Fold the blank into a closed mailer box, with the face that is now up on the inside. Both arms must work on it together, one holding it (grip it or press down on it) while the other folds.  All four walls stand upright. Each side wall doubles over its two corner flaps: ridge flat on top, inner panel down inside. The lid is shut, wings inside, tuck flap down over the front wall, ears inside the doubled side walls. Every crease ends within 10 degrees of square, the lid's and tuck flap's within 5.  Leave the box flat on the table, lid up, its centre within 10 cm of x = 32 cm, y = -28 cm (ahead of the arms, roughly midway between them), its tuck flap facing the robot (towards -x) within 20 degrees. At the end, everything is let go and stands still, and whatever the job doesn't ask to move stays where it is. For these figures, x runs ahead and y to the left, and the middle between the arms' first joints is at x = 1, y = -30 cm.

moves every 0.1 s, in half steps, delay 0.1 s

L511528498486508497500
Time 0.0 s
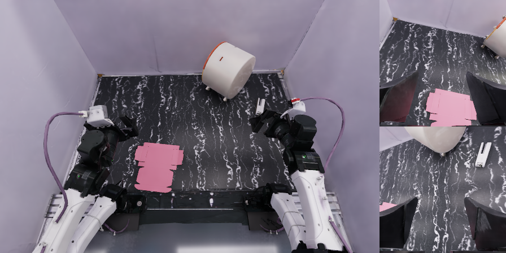C560 R569660350484536592594535503091 L435648345499514599597477504092

L520556494472514494500
L531580492458522492492
L537596490450526490492
L543598488449528488491
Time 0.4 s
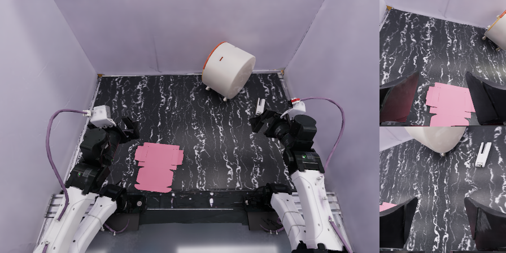C560 R569660350484536592594535503091 L437658345505529596597476502085

L545592484451530487500
L547588483451530484493
L545588482451530484495
L547588483451530484492
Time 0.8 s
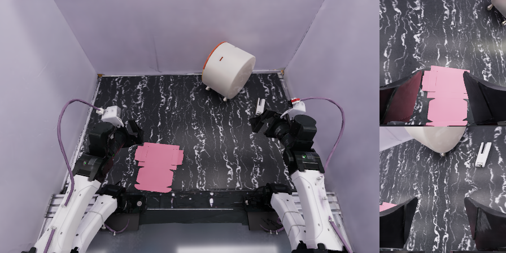C560 R569660350484536592594535503091 L442672343517552584596472498078

L545588482452530486495
L535558484468522488500
L531552484472520490500
L529546486474520491500
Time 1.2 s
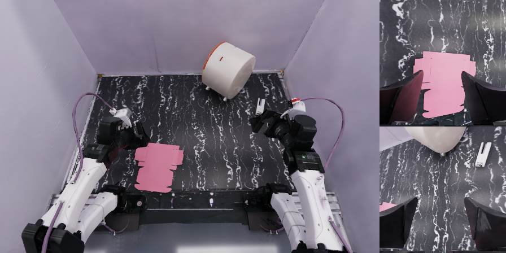C560 R569660350484536592594535503091 L447684342528569567594466496074

L527548487474520491500
L519536489481516493500
L518530491484516494492
L517520493489514495492
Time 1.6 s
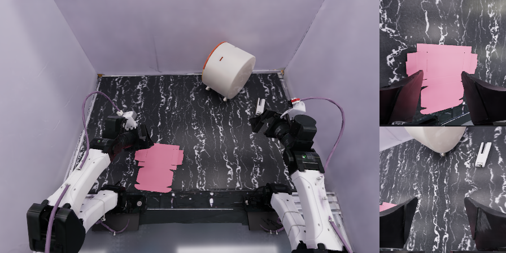C560 R569660350484536592594535503091 L450691340534576556592462496071

L516520494489514495494
L514520496491512497500
L515516497492512496500
L513512498494512494500
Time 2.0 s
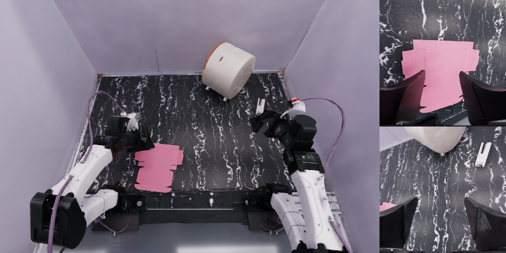C560 R569660350484536592594535503091 L451695339536579549592461495066

L514512500494512494500
L513510501497512495500
L511502505499510496500
L509496506504508495500
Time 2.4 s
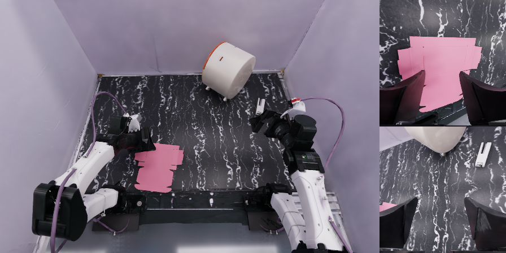C560 R569660350484536592594535503091 L452698338539581544591459495066

L507492507505506497500
L507490507505506497500
L506492506505506497500
L506492506505506497500
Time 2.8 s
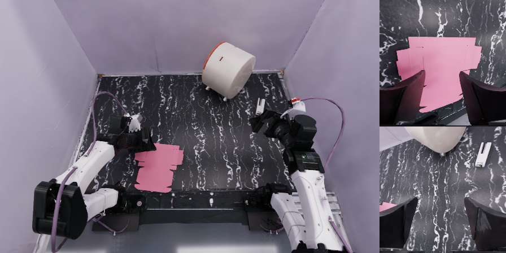C560 R569660350484536592594535503091 L452698338539581544591459494066

L506492506505506497500
L503494505
L502496503
L501496502
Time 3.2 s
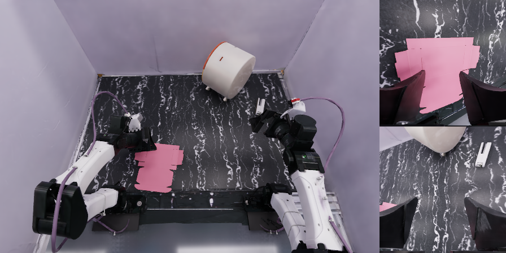C560 R569660350484536592594535503091 L453698339541580544590458491066

hold
hold
L481504503490504492488
L460510505482510483488
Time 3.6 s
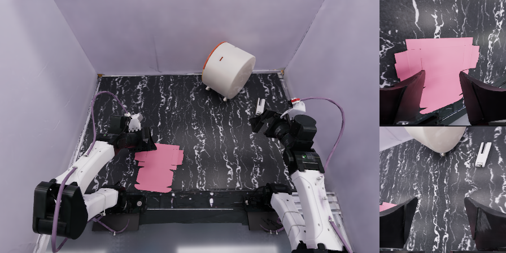C560 R569660350484536592594535503091 L453697339542579544590457491063

L445516503472516476481
L446520491468524471488
L458516477468532466480
L463512474468534463487
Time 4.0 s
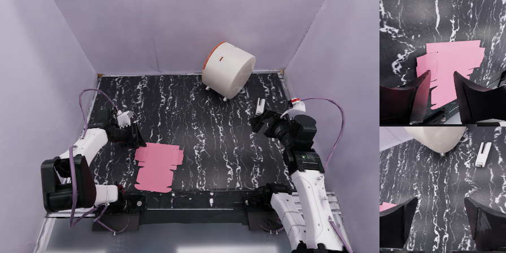C560 R569660350484536592594535503091 L440701344552579533585447496040

L467510472468534463480
L472506468470530465488
L484500462472526468492
L499500460473526467500
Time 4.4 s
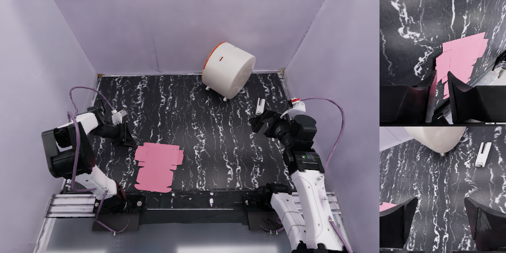C560 R569660350484536592594535503091 L431704345564575517577436493021

L509502460474524469500
L514504464474522469500
L516498466478516474500
L515492468480512477500
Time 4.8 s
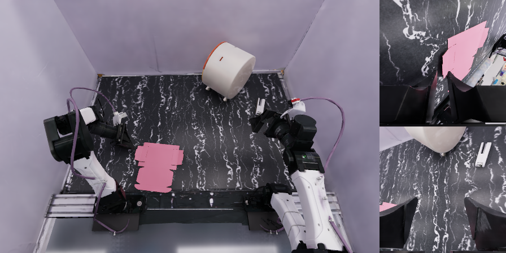C560 R569660350484536592594535503091 L430708344572569504569428490021

L513490472480510477500
L512494475477512477500
L511498473473512474500
L514494471474510476500
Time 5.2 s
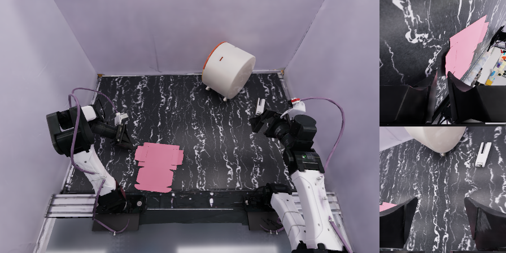C560 R569660350484536592594535503091 L429710345576565498564424488021

L515484468478506481500
L516480470483504485500
L514480471483502489500
L516480473483500489500
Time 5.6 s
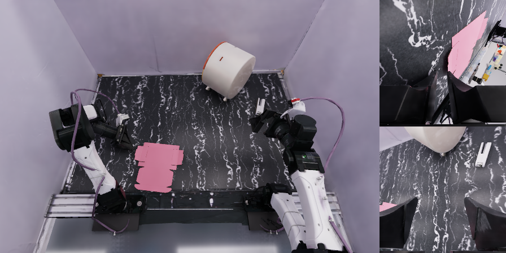C560 R569660350484536592594535503091 L429711344578562494561422488021

L516480473483500489500
L515482476484500491500
L513486479486500493500
L509490484489498495500
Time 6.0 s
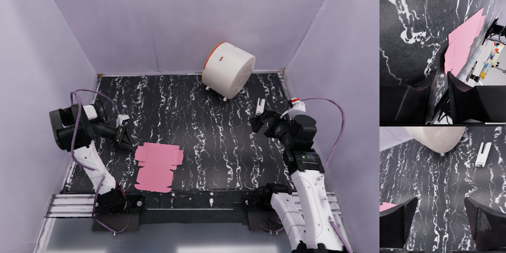C560 R569660350484536592594535503091 L430709342580560491559420492021

L505494489492498496500
L504496495
L502498496
hold
